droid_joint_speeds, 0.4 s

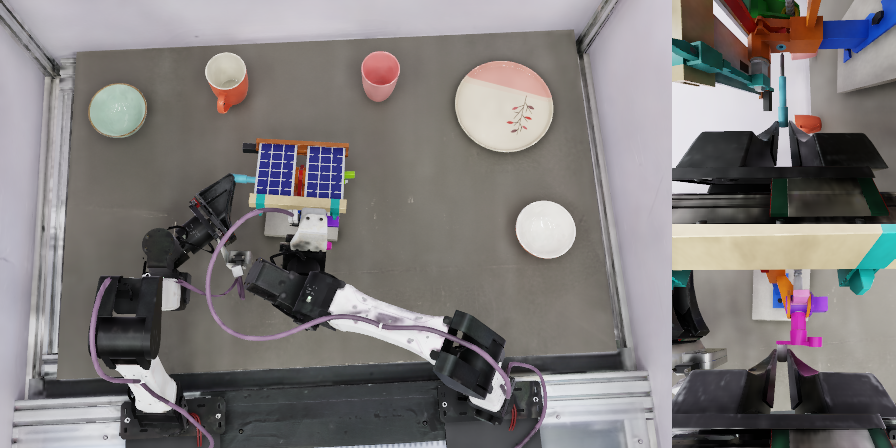R joints 64 108 88 -45 43 61, 275 38 135, 73 -3 -68, -10 -99 -7, 14. L joints -4 110 31 80 49 90, 423 170 142, 60 -80 0, 1 1 -100, 15. Camera -14 -11 1441, 26 -1 -97, -5 -100 0

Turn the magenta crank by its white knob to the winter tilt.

[-0.01, -0.05, -0.12, 0.07, 0.00, 0.00, 1.00, 0.00, 0.00, 0.00, 0.00, 0.00, 0.00, 1.00]
